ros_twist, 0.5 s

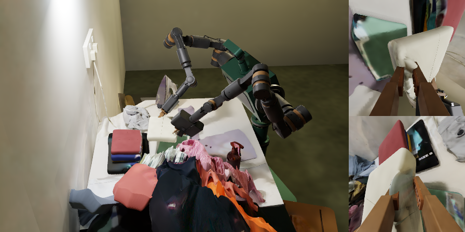R 528 -58 153, 74 16 -66, -36 -73 -58, 15. L 487 104 158, 40 -48 -78, 72 -36 59, 9. Camera 996 1472 1264, -28 -77 -56, -94 34 0

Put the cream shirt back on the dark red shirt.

right_twist: {linear: {x: 0.058, y: -0.005, z: 0.011}, angular: {x: 0.00, y: -0.01, z: 0.05}}
right_gripper: {position: 0.000}
left_twist: {linear: {x: 0.051, y: -0.006, z: 0.008}, angular: {x: 0.01, y: 0.00, z: 0.04}}
left_gripper: {position: 0.000}
